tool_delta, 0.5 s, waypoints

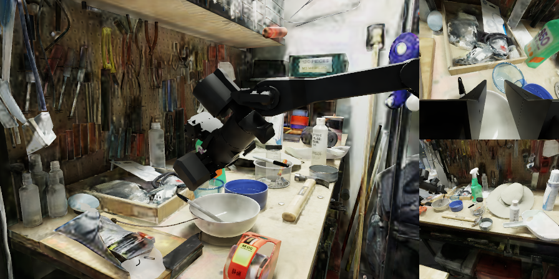R -14 181 587, -42 65 63, 68 -24 70, 26. Camera 290, 0 19 98, 100 1 0

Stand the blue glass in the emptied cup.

R493499562498500501499
